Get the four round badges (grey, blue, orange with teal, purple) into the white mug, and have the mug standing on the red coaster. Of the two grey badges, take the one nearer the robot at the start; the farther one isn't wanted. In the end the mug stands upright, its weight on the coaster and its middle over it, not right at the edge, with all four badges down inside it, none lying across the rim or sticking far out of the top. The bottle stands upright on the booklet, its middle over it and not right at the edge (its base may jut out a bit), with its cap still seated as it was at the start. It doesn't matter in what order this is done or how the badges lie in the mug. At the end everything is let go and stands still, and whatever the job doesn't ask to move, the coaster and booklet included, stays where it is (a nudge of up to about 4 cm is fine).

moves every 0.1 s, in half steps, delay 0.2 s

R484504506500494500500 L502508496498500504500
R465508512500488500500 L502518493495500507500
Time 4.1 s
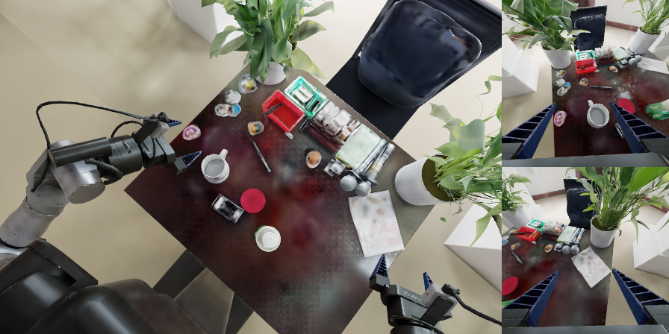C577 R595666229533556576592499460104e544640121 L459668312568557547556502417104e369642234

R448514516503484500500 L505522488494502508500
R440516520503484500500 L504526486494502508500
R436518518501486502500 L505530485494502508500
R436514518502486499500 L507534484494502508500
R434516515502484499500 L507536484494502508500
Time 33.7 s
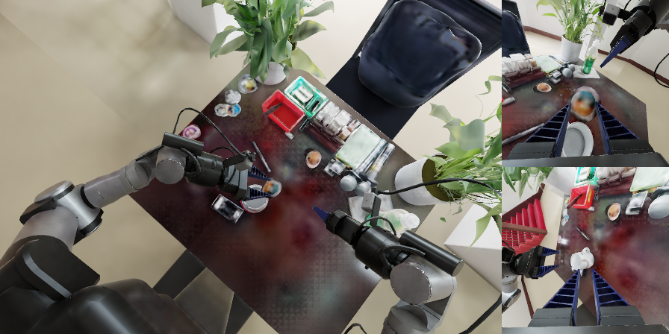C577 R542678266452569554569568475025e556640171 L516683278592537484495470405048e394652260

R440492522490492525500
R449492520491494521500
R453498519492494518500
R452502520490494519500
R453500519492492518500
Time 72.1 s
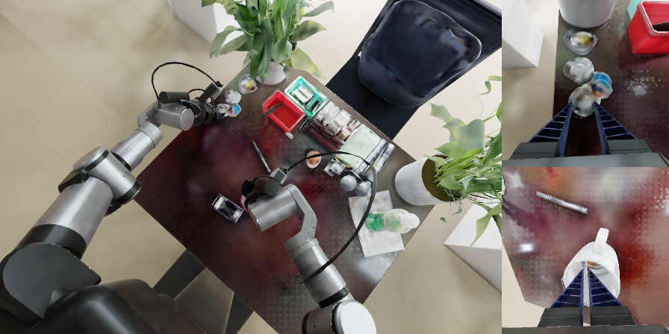C577 R501719277484595526573529438010e540631205 L471732363545576546572500431043e418644279

R500486497 L499492498
R503472492 L499482498
R508458491 L503468503
R509450489 L505458506
R508452491 L505456503
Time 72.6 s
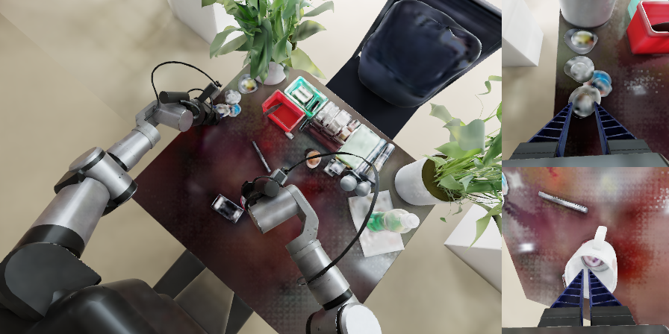C577 R502715276484595526573529438010e542630204 L470731362544577546572500431043e415644278

R506456492 L504458502
R503476495 L504474502
R503490500 L504488505
L503496503
L503494503
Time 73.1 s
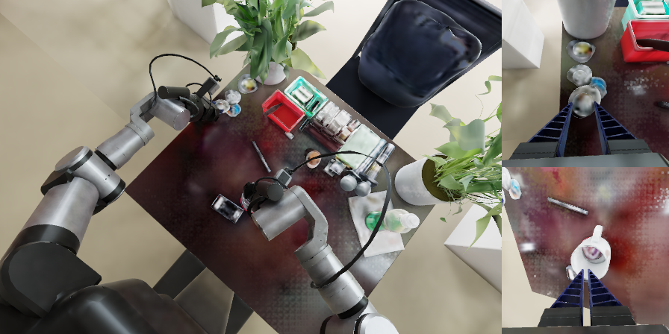C577 R503706274484595526573530438010e547626203 L471723362544577546572500431043e410643278

L503494503
L503494503
L501496504
L503496503
hold
hold
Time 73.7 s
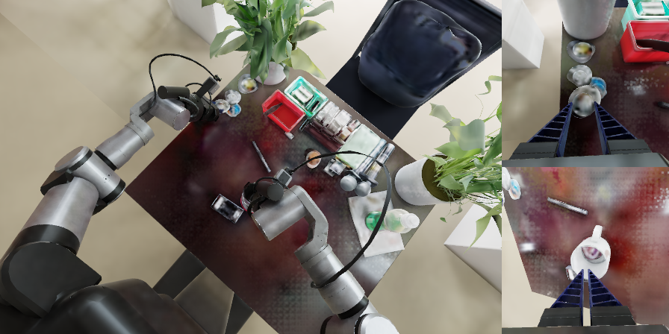C577 R503706274484595526573529438010e548626202 L471723362544577546572500431043e409642278

hold
R500488503503502510515 L513480478495512494490
R500476506508502522515 L523466454489524491490
R501484504506502516508 L511478467492516494490
R502482506505502515500 L513480465495512494490
R501470510507502518500 L518470450492518494490
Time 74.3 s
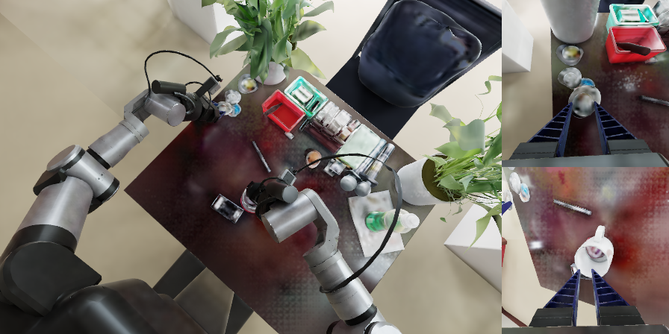C577 R503703275476593529569537438024e550626199 L474718358552576538565494424043e406641279

R506472510507504518500 L519466449492518494490
R502470511507502518500 L521464451493518492490
R506468513507504520500 L523466444492520491490
R509470513507504518500 L519468449491518492490
R510472512507504518500 L519466449492518494490
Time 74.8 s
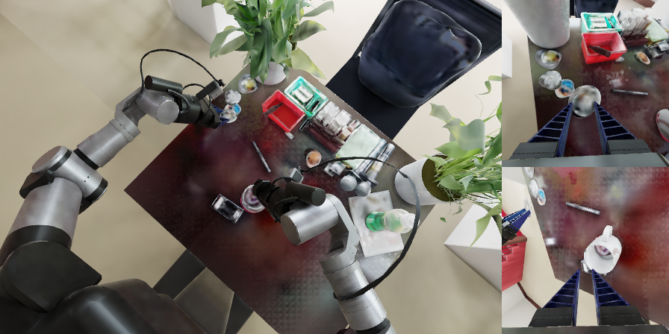C577 R504696277462586535561551440024e554627195 L479710346562574525552485416043e400640278

R507468515507504520500 L522462446491520492490
R510472515504504517500 L521466451492520491490
R510470515507504518500 L519468452493518492490
R510468515507504520500 L520466446492520494490
R512474514504506517500 L521466451492518494490
